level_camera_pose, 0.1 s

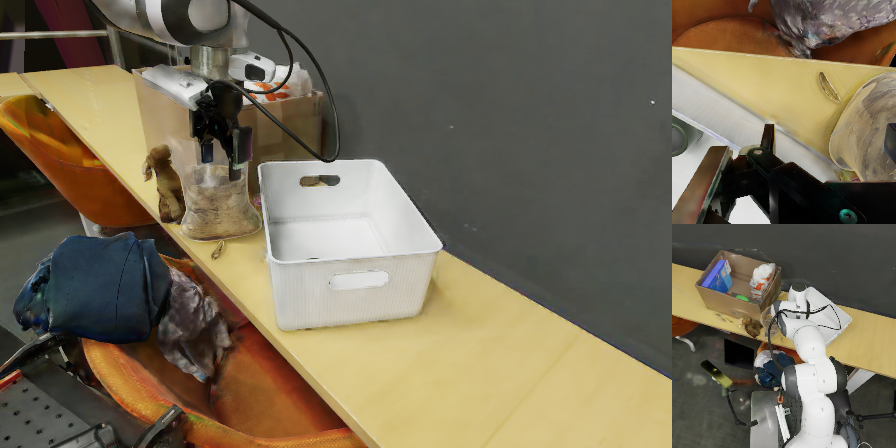R -195 331 689, -9 100 0, -74 -7 67, 80. Camera 549, 2 54 84, 100 -5 0
R451583422491600500426493567080

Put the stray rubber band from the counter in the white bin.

R443585426496600507413493550080
